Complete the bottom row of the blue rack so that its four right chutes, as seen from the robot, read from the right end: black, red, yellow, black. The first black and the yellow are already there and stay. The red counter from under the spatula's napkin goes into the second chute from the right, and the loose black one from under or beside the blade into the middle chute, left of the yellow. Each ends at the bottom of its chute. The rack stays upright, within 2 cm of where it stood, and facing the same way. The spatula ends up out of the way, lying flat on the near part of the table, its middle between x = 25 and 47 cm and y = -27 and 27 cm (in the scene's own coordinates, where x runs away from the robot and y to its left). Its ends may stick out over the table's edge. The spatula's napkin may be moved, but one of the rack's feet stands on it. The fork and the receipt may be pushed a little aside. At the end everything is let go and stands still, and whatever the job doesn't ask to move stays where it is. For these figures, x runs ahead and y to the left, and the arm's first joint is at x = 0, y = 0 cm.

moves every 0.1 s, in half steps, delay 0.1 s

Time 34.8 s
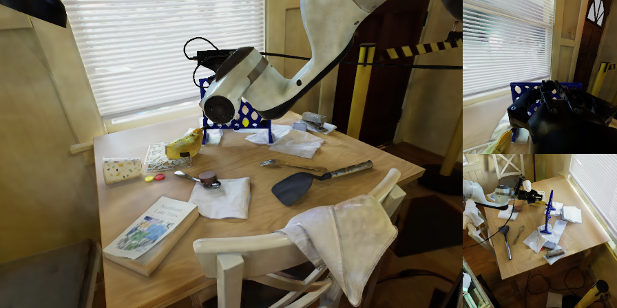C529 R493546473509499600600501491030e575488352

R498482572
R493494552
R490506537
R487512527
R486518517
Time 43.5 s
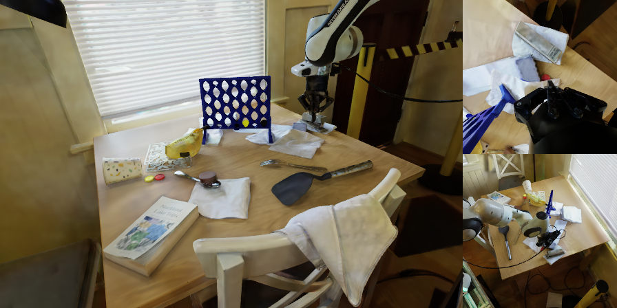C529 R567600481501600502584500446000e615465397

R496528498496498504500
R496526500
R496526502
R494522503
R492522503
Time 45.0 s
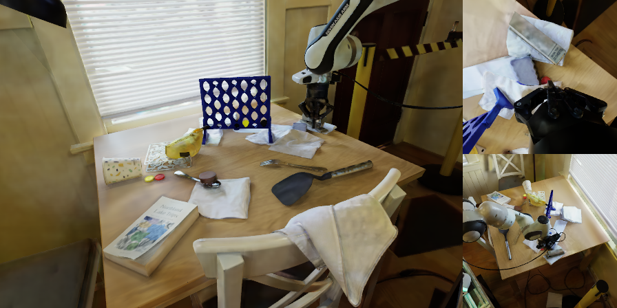C529 R567606481500600500585500447000e614468400

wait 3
R500510502
R500520504
R499534508
R499544512
R499544512
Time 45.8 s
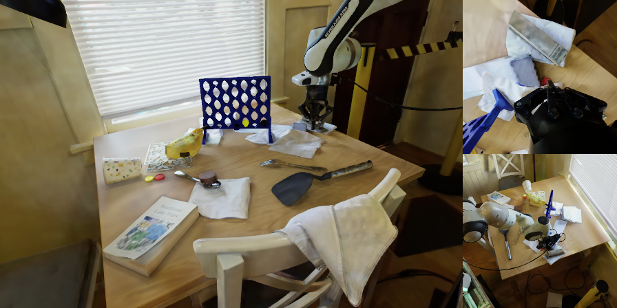C529 R567609481500600500585500447000e614470401

R497540512
R497530510
R497524508
R498518504
R498516504
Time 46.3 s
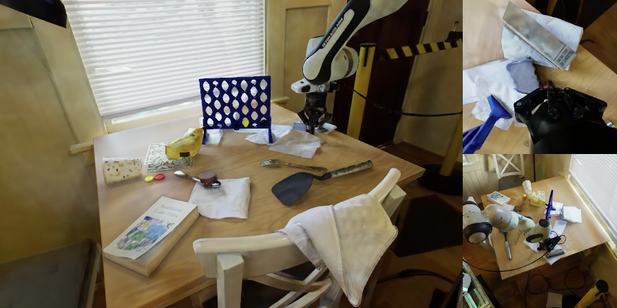C529 R567614483500600500585500447000e613474403

R502518500
R504518500
R514518497
R523518496
R535518494
R543518490
R550518483
R557518478
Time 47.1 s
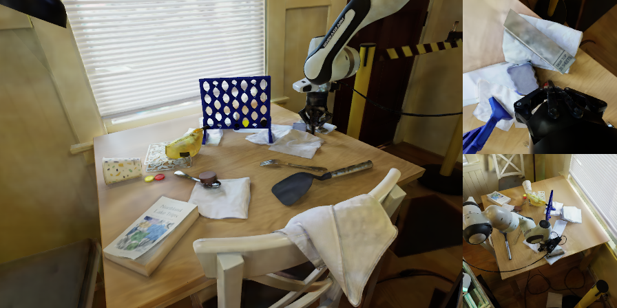C529 R569614485499600501585502447000e614474404

R561518472
R564518468
R558516466494500495500
R552516465494500495500
R538510468494500495500
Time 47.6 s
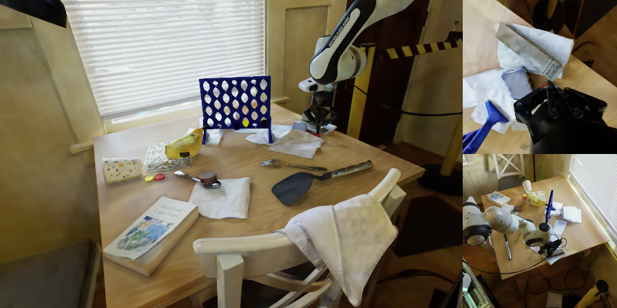C529 R574614485498600502585502447000e615472404

R529504473496498496500
R518494478496498496514
R512484483496498496510
R506484485496500496533
R502482484496500496524
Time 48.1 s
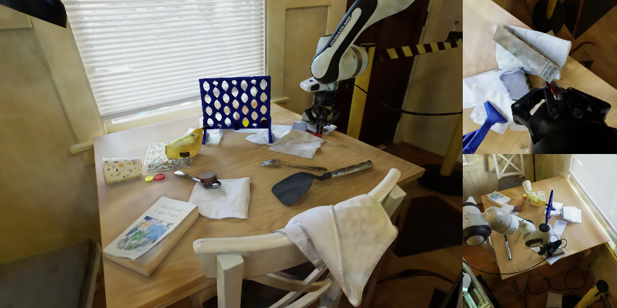C529 R575614485498600501585502447012e616472404

R498482484496500496523
R494482485496500496529
R490484485496500496520
R492486483494500495516
R494490483495500493510
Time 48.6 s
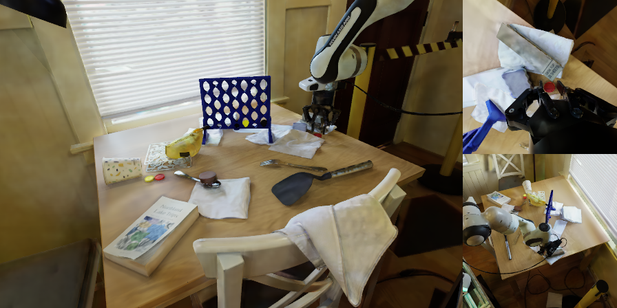C529 R573613485498600502585503448051e616472404

R496492483495502493500
R499492486497502494500
R501494488497502494500
R503494488497502494500
R505494488497502494500
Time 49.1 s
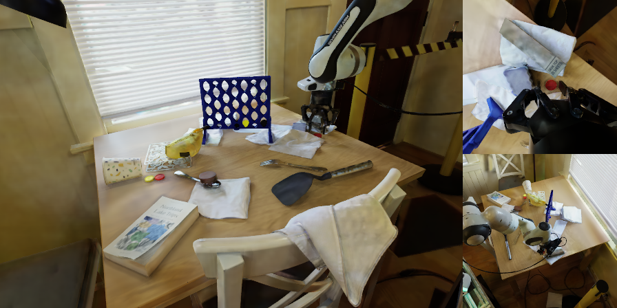C529 R572613484498600501585503448052e615472404

R505494488497502494500
R505494490497502494500
R505492494
R506494499
R508494501
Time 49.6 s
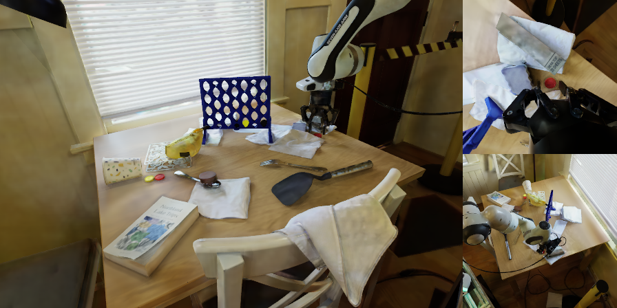C529 R572613483500600499585500447052e615472403

R506496501
R504496498
R502496498
R500496498
hold
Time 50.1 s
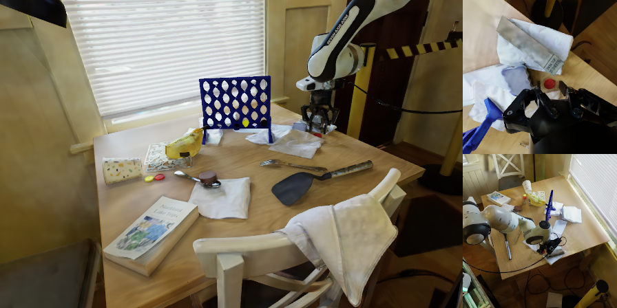C529 R572612483501600499585499447052e615472403

hold
hold
R500502496
R500502496
R500502496
R500502496
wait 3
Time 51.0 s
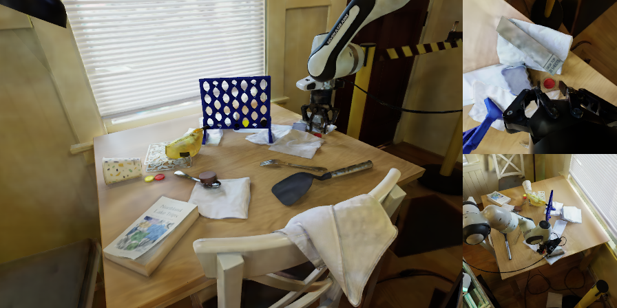C529 R573612483501600499585499447052e615472403

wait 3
R500502502
R500506502
R502512504
R502516504
R499518506
R499520508
R499520510
R497520512
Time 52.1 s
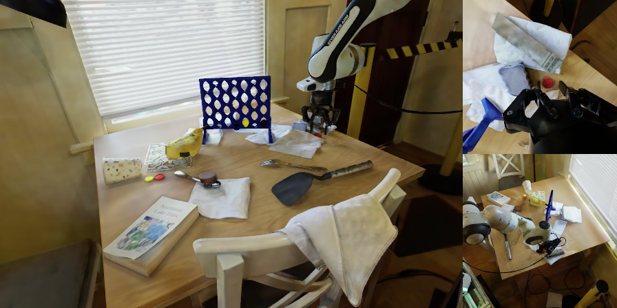C529 R573613482501600498585498447052e615472403

R497520512502500502493
R497520512502500502493
R497520512502500502488
R497522514502500502494
R497520514504500502490
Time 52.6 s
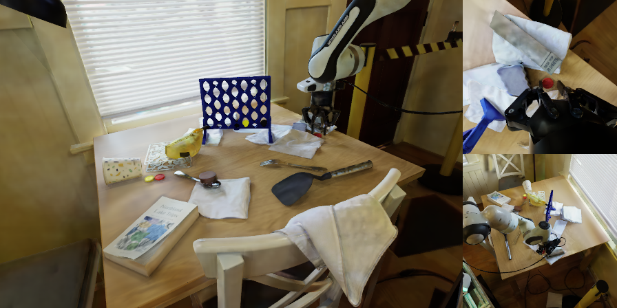C529 R573614482501600498585498447041e615472403

R495516514504500502495
R495514512502500502491
R497516510
R497512510502500502493
R497510510
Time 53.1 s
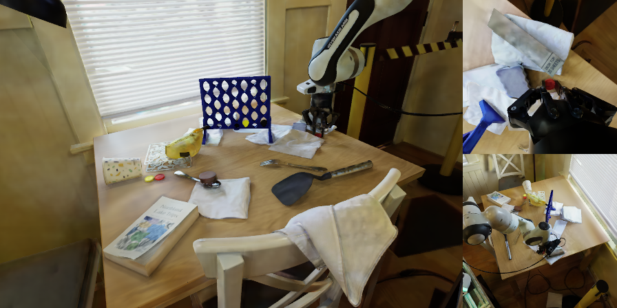C529 R573615482501600499585499447030e614473404

R497510510500500502470
R497510508500500502470
R497510508500500500470
R497510508
R497510506
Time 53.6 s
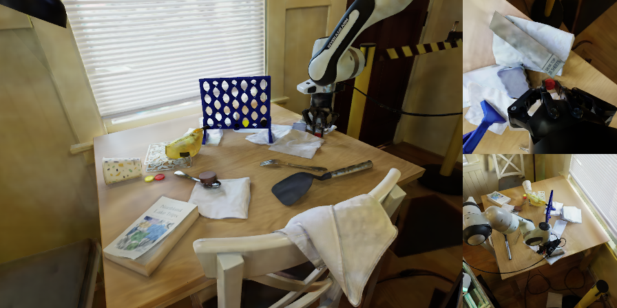C529 R573615483500600499585499447030e615473404

R498510504
R500510502
R500510502
R500510500
R500510500
R502510500
R502510500
R502510500
R502510500
R502510500
R502510500
R502510500
R500498500
R500486500
R492462497504498498490
R485440494508498497490
R467416488521494492490
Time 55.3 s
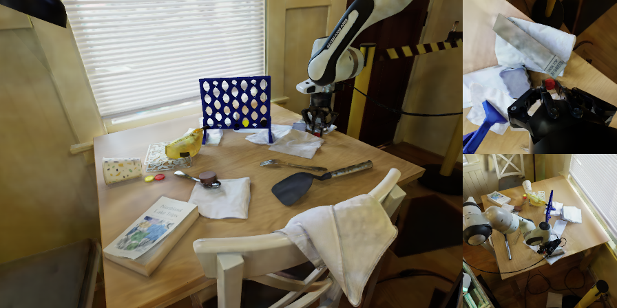C529 R572615484500600501585500448030e613472403

R452394479532494487490
R441380468542492484490
R436376455546492483490
R439376449548492483490
R445380450548494483490
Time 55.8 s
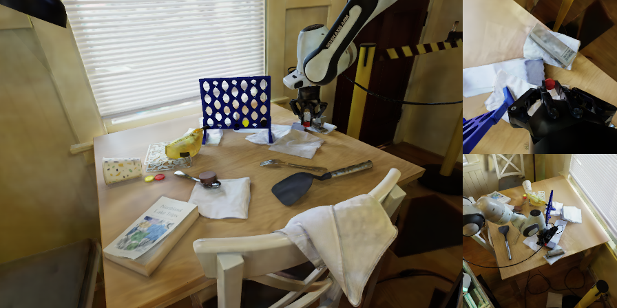C529 R560602484508597522589503454030e607468393

R450382455550494485490
R452384457550494487490
R452386461548494487490
R452388461548494487490
R456394463548496487490
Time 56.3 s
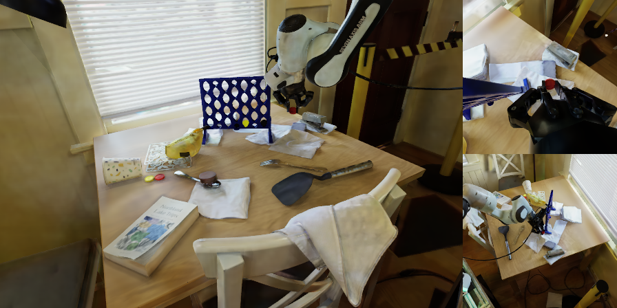C529 R543583478514582556594507466030e599463373

R459400466548498485490
R457410471550498485490
R454418477552498485490
R447424484554498486490
R443426490556498486490
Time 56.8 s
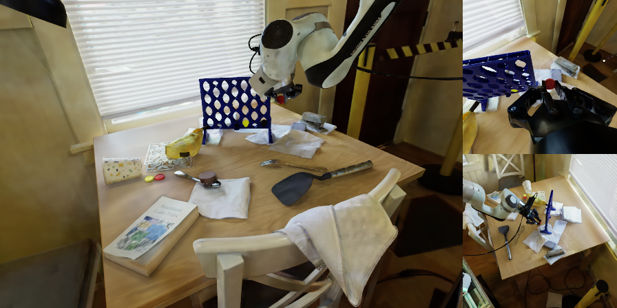C529 R531571471516561577597506475030e593464358

R439426492556498484490
R436422493558496486490
R436420493558496486490
R440422494556496488490
R456430497547498493490
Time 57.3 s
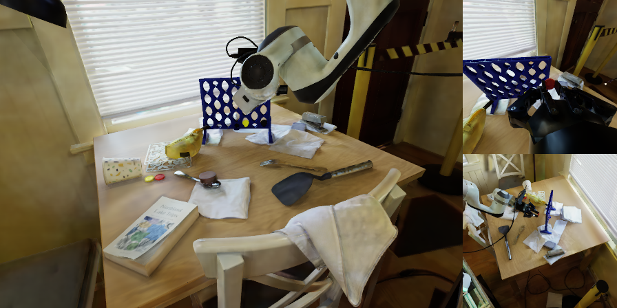C529 R519564468516537592598502482030e585472348

R458428500545498493490
R458422502547496493490
R465420506545496495490
R473422507543496496490
R489430511534498502490
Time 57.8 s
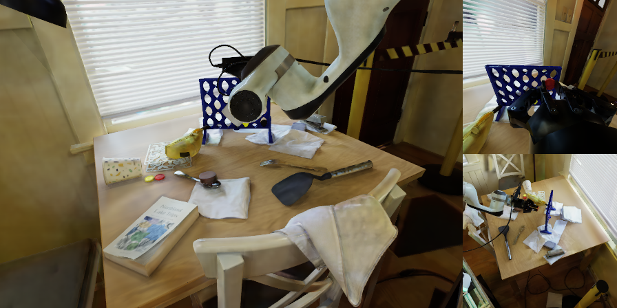C529 R509557466512512599599497489030e579482341

R499434514526500503490
R507440511519502506490
R509444507515502506490
R512448503511504507490
R512452501509504507490
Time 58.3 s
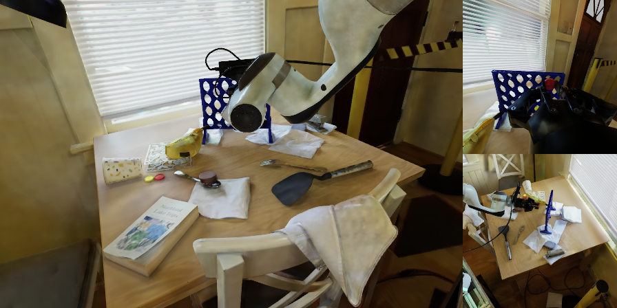C529 R507555468509504599600497491030e577485340

R512454499509504507490
R512454499509504507490
R512460499508504505490
R510474497504502504490
R510488497
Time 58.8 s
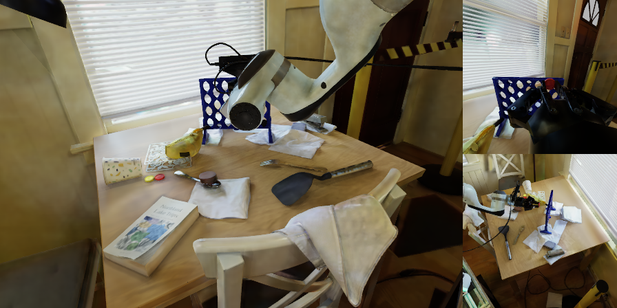C529 R508550468510500599599499490030e578485339

R508498497
R510502497
R510504497
R506504497
R504504496
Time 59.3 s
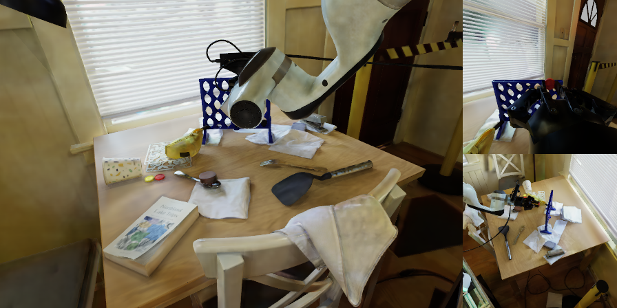C529 R509549468511499599599500489030e578484339

R500504498
R498504498
R496504500
R498504502
R498502502
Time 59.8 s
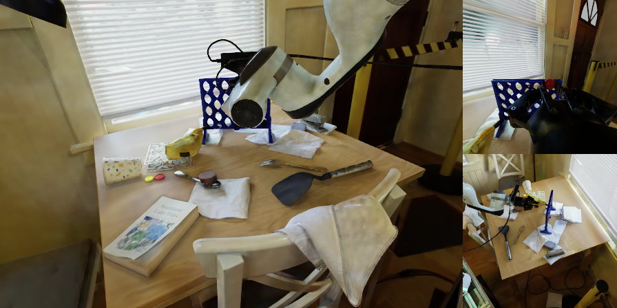C529 R509549467511500599599500489030e579483339

hold
R498500504
R498500504
R498500504
R498502504
R498500504
R500496518
R501490532
R502480555
R503472571
R498478560
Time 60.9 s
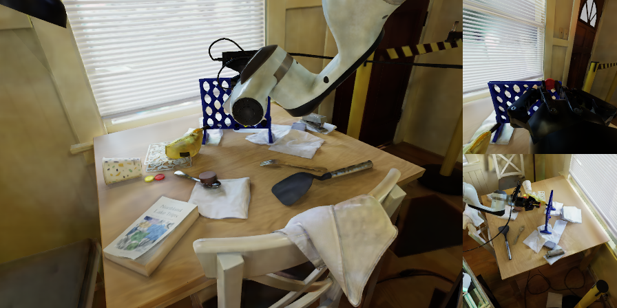C529 R511548471512499599599500488030e578483340

R494480558
R491484549
R488488539
R486496535
R487502531
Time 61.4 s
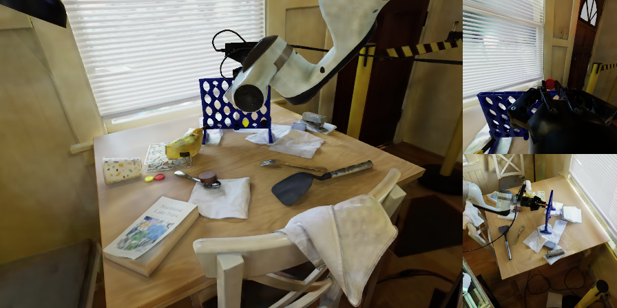C529 R512544481512500599599502488030e578483346

R486510523
R484516516
R483520512
R479524508
R479528506
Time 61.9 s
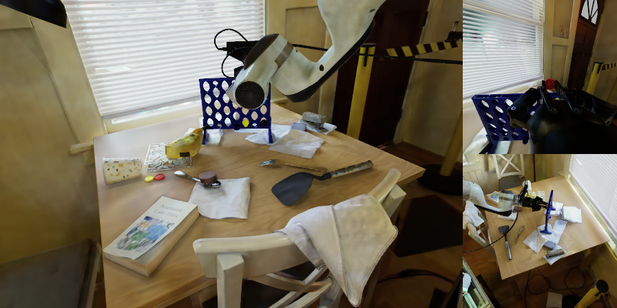C529 R513545484513501599599502487030e578483348

R479528506
R479526506
R479524506
R481518508
R481516508
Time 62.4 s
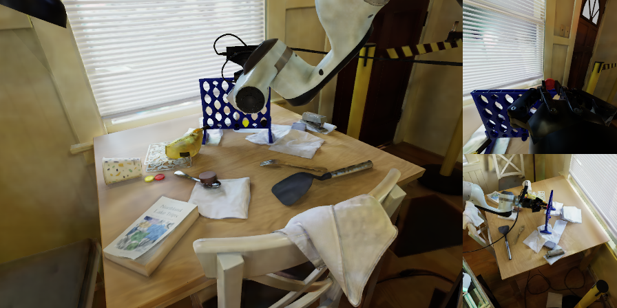C529 R513548484512501599599500488030e577485348

R483512508
R483512508
R483512508
R481512508
R483510506
R489508505
R494504503
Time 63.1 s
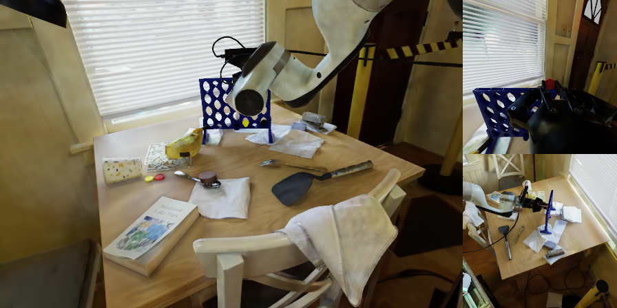C529 R511549484510500599599500490030e576486348

hold
hold
R504496498
R506496499
R504498498
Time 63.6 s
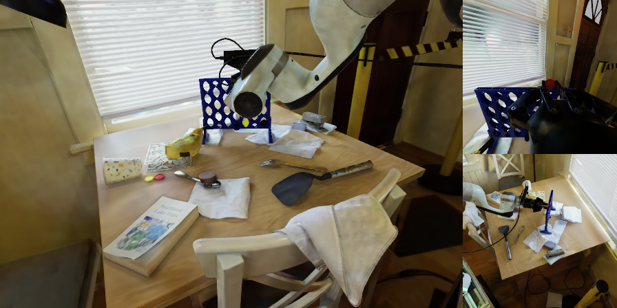C529 R510550485510500599599501490030e576488349

R504498496
R502500496
R503500494
R503500494
R503500494
R502500496
R504500496
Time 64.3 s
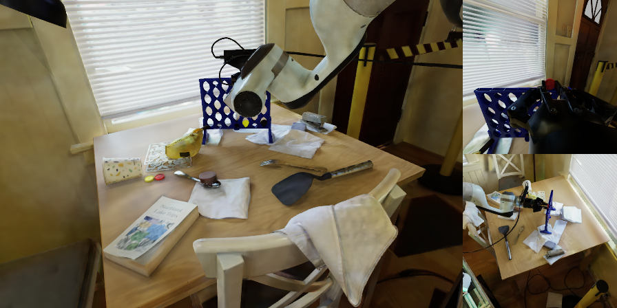C529 R510550485510500599599501490030e576488349

R504500498
R506500499
R506500499
R504498498
hold
hold
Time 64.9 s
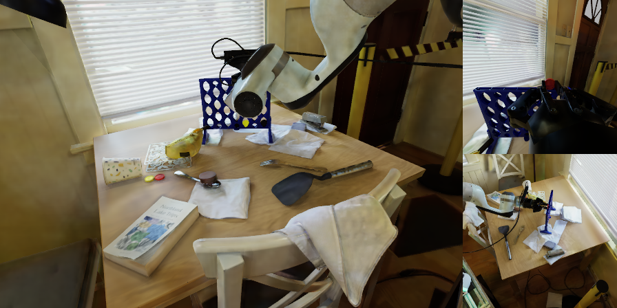C529 R511550485511500599599500489030e576488348

hold
R502500500
hold
R502502500
R502502502
R500502502
R500504502
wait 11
R500502502500502500514
R500500502500502500512
R498498502500502500512
R496496500500500500506
R496490500
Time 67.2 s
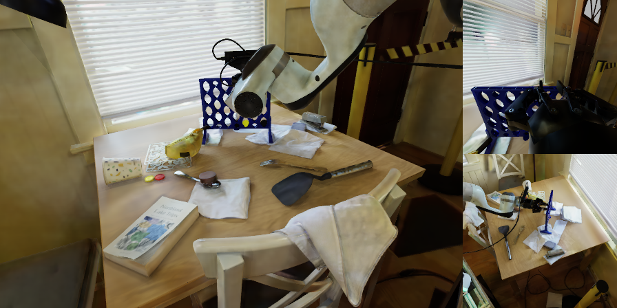C529 R511551485511501599599500489042e576488348

R496486498
R494476483500500500506
R495468471500500498506
R491466447496500500512
R492468427492502499507
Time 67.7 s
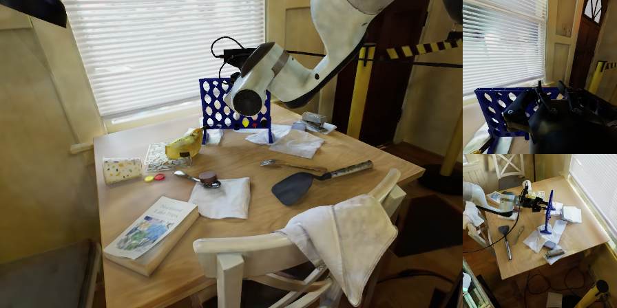C529 R509548483510501599599501490049e577485348

R493480415480502500514
R497492411470504501508
R501500418460504502515
R502506426451504503508
R501510432447502503516
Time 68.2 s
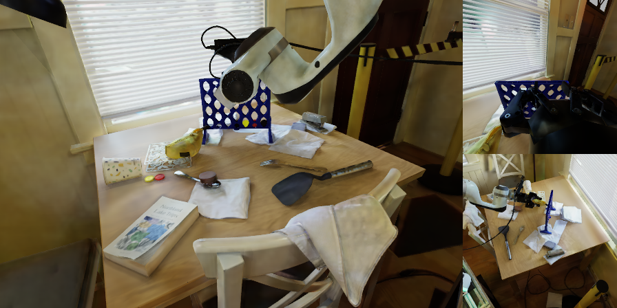C529 R504547470511518598599501489072e582477346

R498514439447500505508
R501516456457498504507
R502518462464498502507
R504522466468498503508
R503524468470498501506
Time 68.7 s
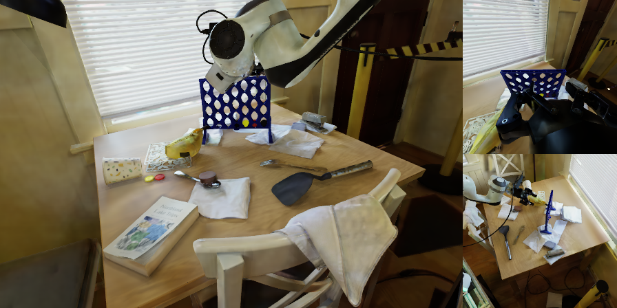C529 R502547462511541591599501487085e588469349

R501522470474496501500
R503518476480496500500
R502516478482496500500
R502518478482498500500
R500520478480498502500
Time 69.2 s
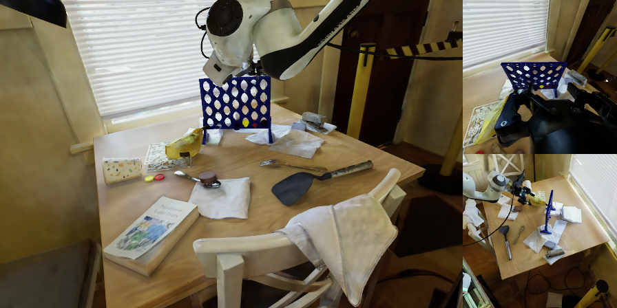C529 R501548458511552585599500488088e591465352

R502516482484498500500
R501512488490498501500
R503510494494498499500
R504512496
R504514496
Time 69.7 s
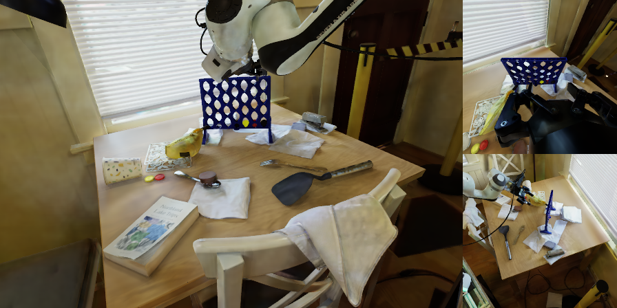C529 R501549456510558581599500487088e592464353

R504514496
R504512498
R504510498
R504508498
R502504500
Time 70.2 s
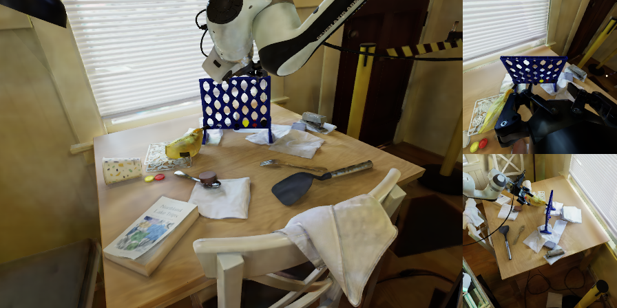C529 R501551456510559580599500488088e592464353

R502502500
hold
hold
hold
hold
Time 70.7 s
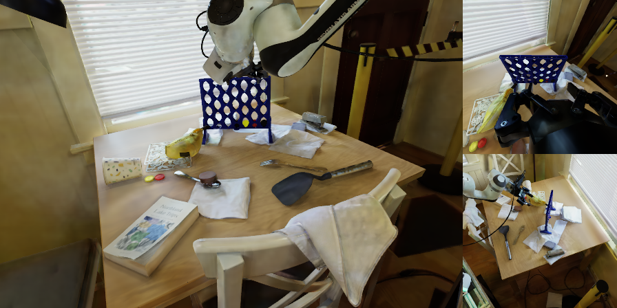C529 R501551455510559580599499488088e592464353

hold
hold
hold
hold
hold
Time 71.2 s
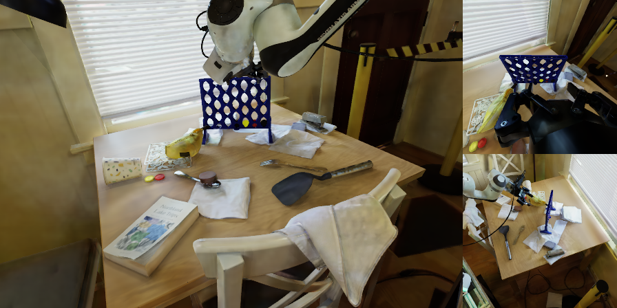C529 R501551455510559580599499488088e592464353

hold
hold
hold
hold
hold
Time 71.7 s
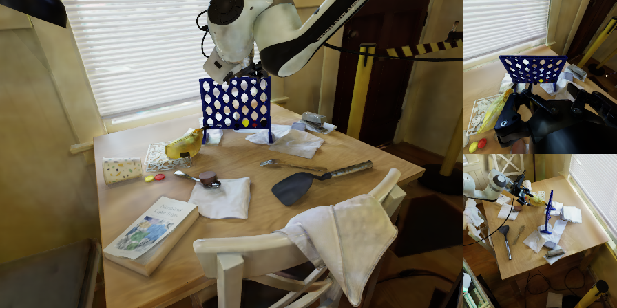C529 R501551456510559580599500488088e592464353

done
